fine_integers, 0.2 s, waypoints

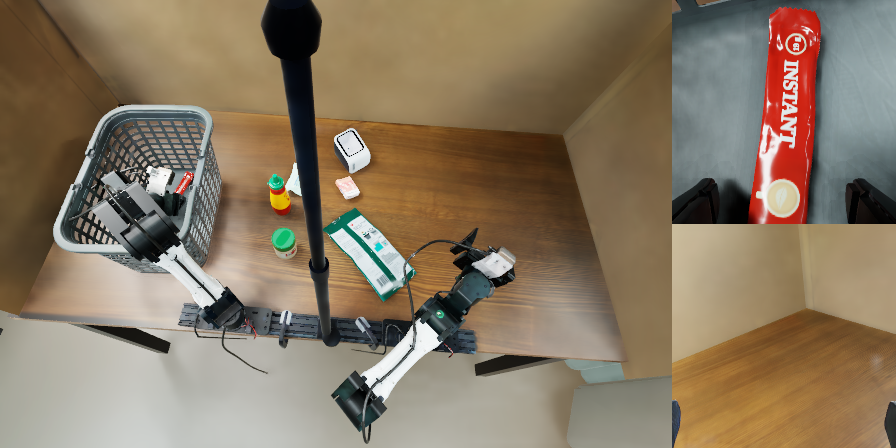R 201 -395 195, 85 -52 -3, -52 -83 -18, 102. L 345 515 48, 66 -7 -74, -15 -99 -5, 57. Camera -194 -28 988, 47 3 -88, 9 -100 2
20090,-39490,19461,19445,-7497,19952,10195,34532,51516,4785,29137,-2520,11204,5717

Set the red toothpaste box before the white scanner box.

20141,-39409,19477,19468,-7356,20036,10200,35498,51737,3985,29340,-2282,11005,5642
